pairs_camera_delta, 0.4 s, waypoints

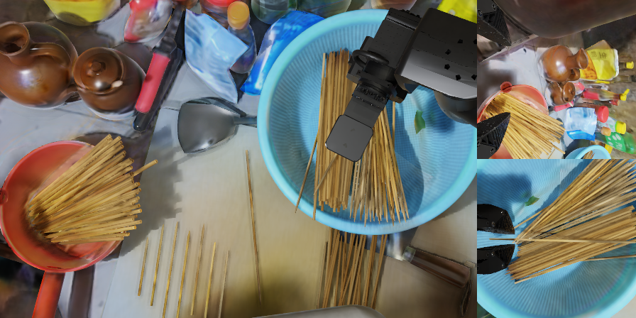R 203 -109 1002, 11 4 99, -88 -45 12, 14. L -405 59 895, 38 -54 75, 88 45 -12, 92. Camera 1093, 0 -24 -97

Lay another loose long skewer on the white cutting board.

R: position x=+5 y=+0 z=+38 rotation rx=+0.6 ry=+0.1 rz=+1.0 grip=+1
